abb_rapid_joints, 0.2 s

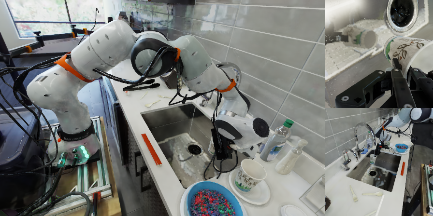R joints -25 54 1 -87 39 130 -36, 649 -189 137, 15 47 -87, 27 82 50, 10. Camera 105 -601 774, 35 76 -55, 92 -39 5
MoveAbsJ [-25.2,53.7,0.9,-87.1,39.4,129.8,-36.1], vmax, fine, tool0;
g_MoveTo 9.7;

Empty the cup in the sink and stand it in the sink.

MoveAbsJ [-25.0,54.2,0.8,-86.5,39.1,129.9,-35.9], vmax, fine, tool0;
g_MoveTo 8.7;
